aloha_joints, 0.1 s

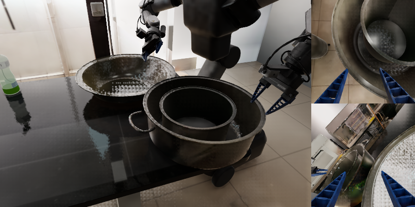R joints -52 -63 72 -125 29 20 43, 388 50 244, 52 83 -22, 55 -52 -65, 74. L joints -56 125 -103 -84 -3 -45 -6, 246 599 219, 52 -14 -84, -16 -98 7, 67. Camera 857 947 613, -41 -73 -54, -88 48 1
[-0.986, 2.179, -1.796, -1.463, -0.051, -0.788, -0.113, 0.67, -0.909, -1.100, 1.255, -2.185, 0.498, 0.346, 0.748, 0.73]

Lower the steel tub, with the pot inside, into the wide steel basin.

[-0.984, 2.144, -1.805, -1.412, -0.008, -0.773, -0.171, 0.70, -1.336, -0.961, 1.544, -2.214, 0.110, 0.675, 0.618, 0.70]
